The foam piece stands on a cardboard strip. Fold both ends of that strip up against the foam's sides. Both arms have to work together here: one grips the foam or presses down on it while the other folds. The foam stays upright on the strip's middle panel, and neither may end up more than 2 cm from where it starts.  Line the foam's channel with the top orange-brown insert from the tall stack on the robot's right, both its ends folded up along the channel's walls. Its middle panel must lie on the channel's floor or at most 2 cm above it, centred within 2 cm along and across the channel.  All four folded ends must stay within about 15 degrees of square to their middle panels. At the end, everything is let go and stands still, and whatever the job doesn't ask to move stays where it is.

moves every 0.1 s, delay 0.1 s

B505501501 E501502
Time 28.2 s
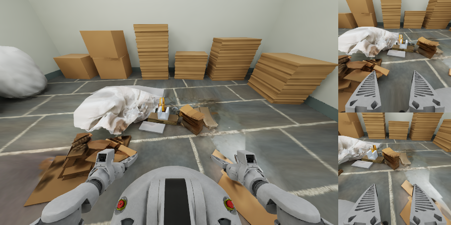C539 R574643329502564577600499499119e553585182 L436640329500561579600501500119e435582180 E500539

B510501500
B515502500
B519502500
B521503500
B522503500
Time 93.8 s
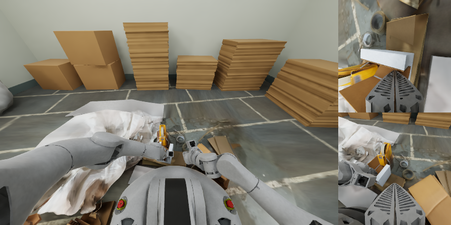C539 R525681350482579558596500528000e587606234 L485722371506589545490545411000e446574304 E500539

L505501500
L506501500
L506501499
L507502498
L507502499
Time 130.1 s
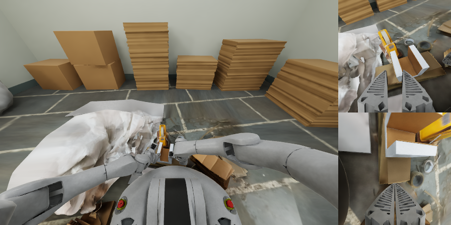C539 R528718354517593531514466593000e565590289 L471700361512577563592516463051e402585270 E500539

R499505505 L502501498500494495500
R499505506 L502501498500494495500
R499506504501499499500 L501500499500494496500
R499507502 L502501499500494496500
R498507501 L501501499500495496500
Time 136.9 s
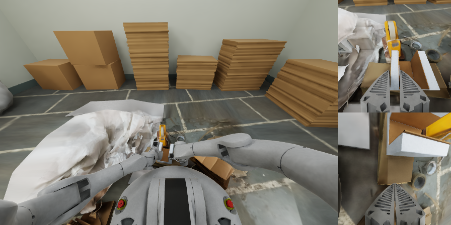C539 R529722355517593532510466594000e561590289 L476711371509579561599500484032e416592274 E500539

L499500500500500500506
R501504499
R503507499 L500499500
R503507498 L500498500
R503507497 L497499500
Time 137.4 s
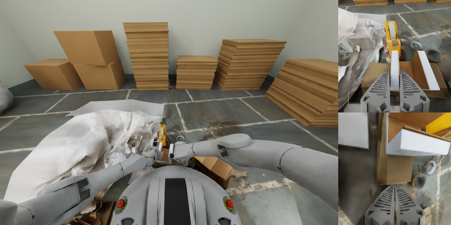C539 R530724356517593532510466593000e561590288 L476711371509579561599500484032e416592274 E500539

R503508497 L495499501
R503508496 L494500501
R501506496 L497500500
R501505496 L497500500
R502506497 L497500500
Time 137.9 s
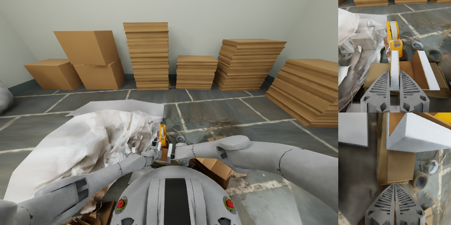C539 R531726356517593532510466593000e560591287 L473711371509579561599501484032e415592274 E500539

R503506497 L497500500
R502506497 L497500500
R501506497 L497500500
R501506496 L499501500
R502506496
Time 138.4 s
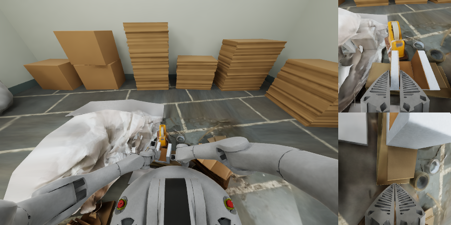C539 R532728356517593532510466593000e559592286 L472711371509579561599501484032e414591274 E500539

R502506496 L501502500
R502506497 L500502500
R502506497 L500502501
R501504497 L500503501
R500502496 L501504501
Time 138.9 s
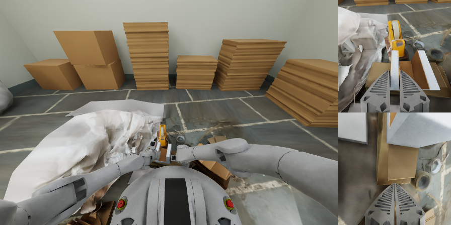C539 R533730356517593532510466593000e559593285 L471712371509579561599501485032e414591274 E500539

R500502497 L501503501
R500502497 L501502500
R501502497
R500502497
R500501498
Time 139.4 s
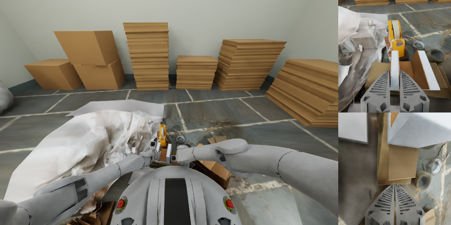C539 R533730355517593532510466593000e559593285 L472712371509579561599500485032e414591274 E500539

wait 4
R502502500
R503504500
R503505500500501501500
R500504499
R501504500
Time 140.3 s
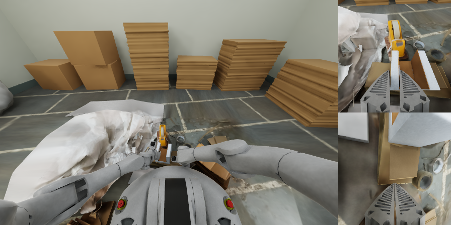C539 R534731354517593532510466594000e559593284 L472712371509579561599500485032e414591274 E500539

R501504501
R501505501
R499504500
R499504500
R499505500
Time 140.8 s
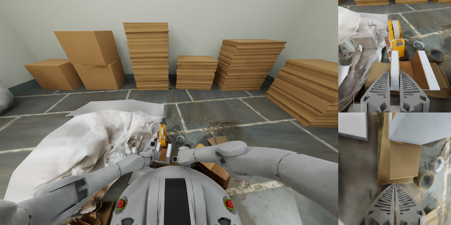C539 R535733355517593532511466593000e558594283 L472712371509579561599500485032e414591274 E500539

R499505500
R499505499
R499505499
R499505500
R499505500
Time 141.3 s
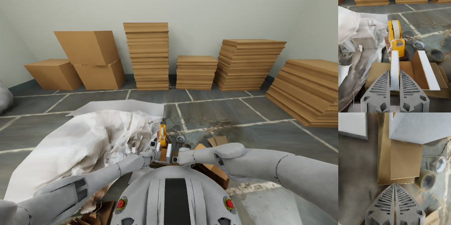C539 R536735355517593532511466593000e556595282 L472712371509579561599500485032e414591274 E500539

R498505500
R498505500
R498504500
R498504500
R498505500
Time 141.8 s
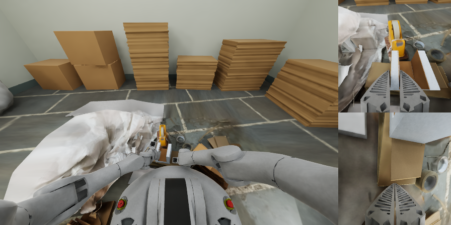C539 R536737355517593532511466593000e553596280 L472712371509579561599500485032e414591274 E500539

R500500500
R500500500
R501500500
R500499500
R499498501
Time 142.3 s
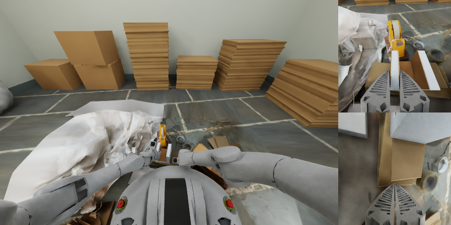C539 R535737355517593532510466593000e553596280 L472712371509579561599500485032e414591274 E500539

hold
hold
R498499501
R497499502
R496500502e491501498
R496500501
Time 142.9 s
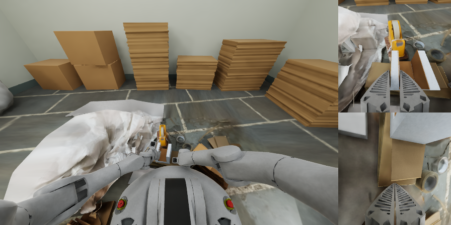C539 R535736355517593532511466593000e553596280 L472712371509579561599500485032e414591274 E500539

R495501500
R495502499
R495502499
R495501499
R495501500
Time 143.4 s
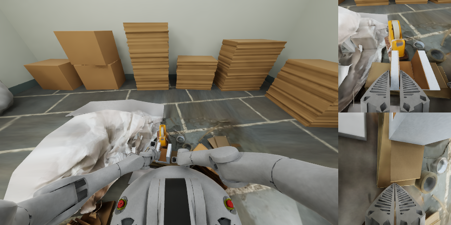C539 R534736355517593532511466593000e550596279 L472712371509579561599500485032e414591274 E500539

R495501500e489501496
R495501500
R497503496
R499501498e495499500
R498499499
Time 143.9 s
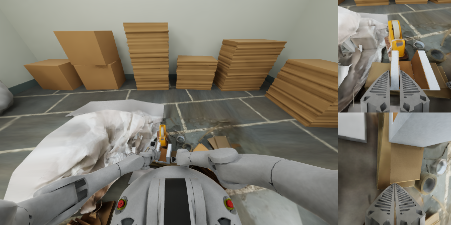C539 R532736355517593532511466593000e549596279 L472712371509579561599500485032e414591274 E500539

R499497499
R500495502
R501495503e505496508
R501496503
R501495504
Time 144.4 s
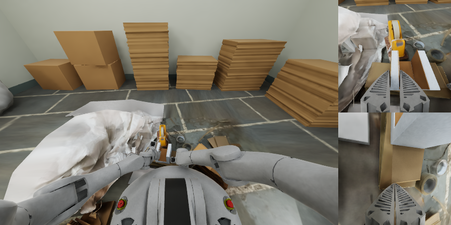C539 R532735355517593531511467594000e552595281 L472712371509579561599500485032e414591274 E500539

R501495502
R501495501
R501496502
R500496503
R499496502
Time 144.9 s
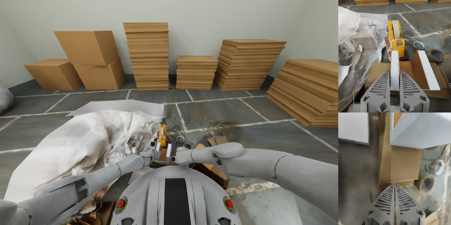C539 R532733355517593532511467594000e555594283 L472712371509579561599500485032e414591274 E500539

R499495502
R500496502
R500495503
R500495502
R499495502
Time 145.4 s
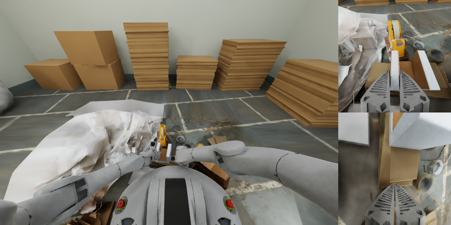C539 R531731355517593532511466594000e557594284 L472712371509579561599500485032e414591274 E500539

R499495502
R499495502
R500495502
R500495502
R499495503
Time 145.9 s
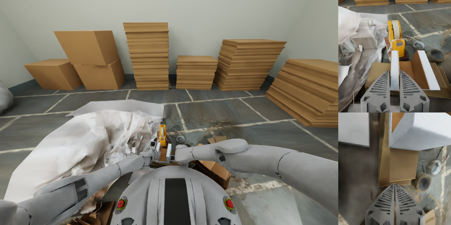C539 R531728355517593532511467594000e558593285 L472712371509579561599500485032e414591274 E500539

R499495503
R499496502
R499496502
R499495502
R499495502
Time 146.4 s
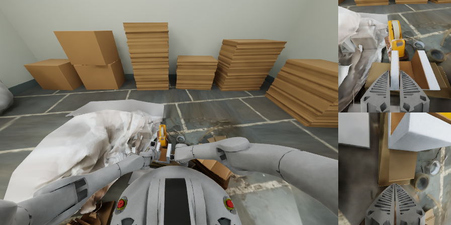C539 R530726355517593532511467594000e559592286 L472712371509579561599500485032e414591274 E500539

R499495502
R499496502
R499497502
R500498502
R500499502
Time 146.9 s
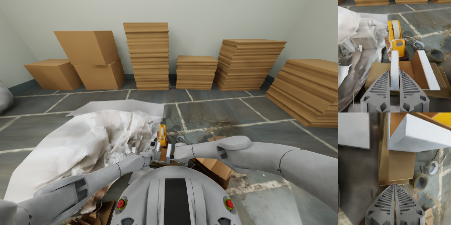C539 R529725355517593532511466594000e560591287 L472712371509579561599500485032e414591274 E500539

hold
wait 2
R503503501
R505507500
R506509500
R505509498
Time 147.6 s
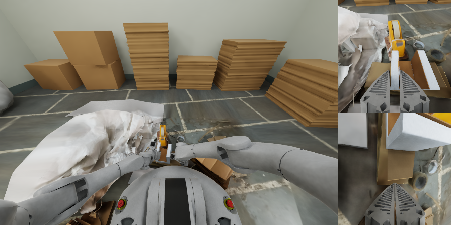C539 R531726356517593532512466593000e560592287 L472712371509579561599500485032e414591274 E500539

R503509497
R503509497
R502508496500499499500
R500506497
R499506497
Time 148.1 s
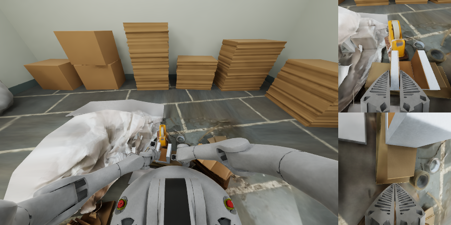C539 R533728356518593532511465593000e559593285 L472712371509579561599500485032e414591274 E500539

R500506497
R501507496
R501507497
R500506497
R499506497
